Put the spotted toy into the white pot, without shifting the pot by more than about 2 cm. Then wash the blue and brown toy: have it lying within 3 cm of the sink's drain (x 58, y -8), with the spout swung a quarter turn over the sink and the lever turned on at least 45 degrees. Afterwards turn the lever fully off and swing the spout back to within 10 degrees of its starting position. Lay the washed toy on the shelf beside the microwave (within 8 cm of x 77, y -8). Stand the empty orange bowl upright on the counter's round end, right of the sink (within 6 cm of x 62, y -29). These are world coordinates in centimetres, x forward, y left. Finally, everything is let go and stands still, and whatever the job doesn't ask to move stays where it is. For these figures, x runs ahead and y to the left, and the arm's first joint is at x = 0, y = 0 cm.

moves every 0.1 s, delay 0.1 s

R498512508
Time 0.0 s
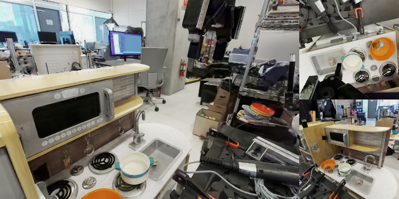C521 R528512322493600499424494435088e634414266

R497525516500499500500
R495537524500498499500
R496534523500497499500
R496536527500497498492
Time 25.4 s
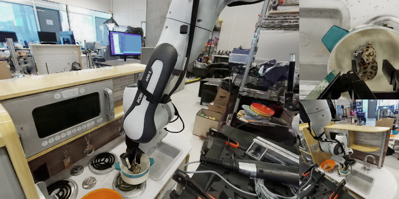C521 R490623365499600499444499417046e547467328

hold
hold
hold
hold
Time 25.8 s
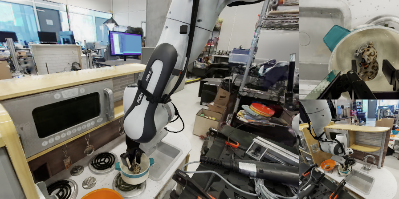C521 R490623365499600499445499417046e547466328

hold
R500479500
R500459500
R501440500
R505426498
R515441480498494498511
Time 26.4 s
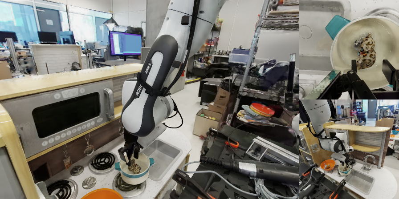C521 R487616367497600501445499417046e548462328

R523462463496488498511
R528483454495485497510
R526497447495481497513
R521501447496479499512
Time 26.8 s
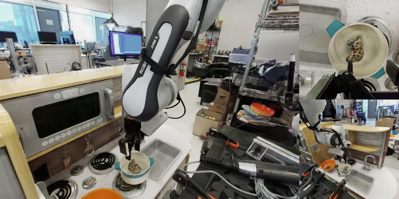C521 R490606358498600497455497411057e552452325

R515499458497481500512
R509496459497479500510
R504494459496477500507
R496492460496474500505
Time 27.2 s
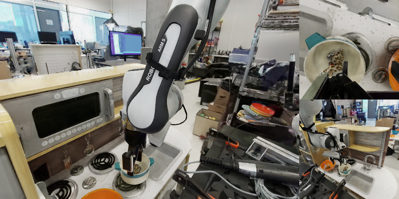C521 R491609345499600493475493404077e552451324

R492492461495472500500
R487492465495471499500
R484493468495471499500
R477494472495471499500
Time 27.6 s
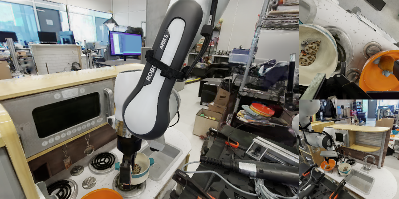C521 R487607334500599488502488401076e552451324

R472496473496471499500
R470499474496471499500
R471502476496474499500
R477504482497479498500
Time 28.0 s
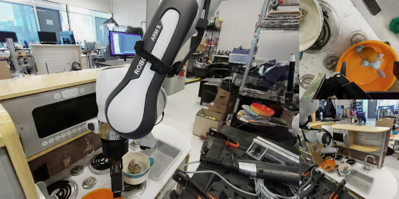C521 R478605325503599484530484406076e550453324

R486511491498486498500
R494517498499492498500
R499520501500496498500
R502519501500497498500
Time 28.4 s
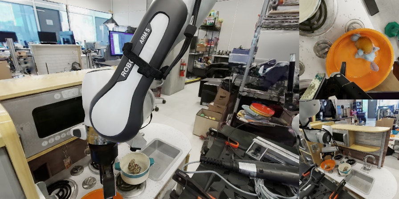C521 R474607322504598482538482409076e549457324

R502516501501498498500
R501514502
R500512503
R500512503
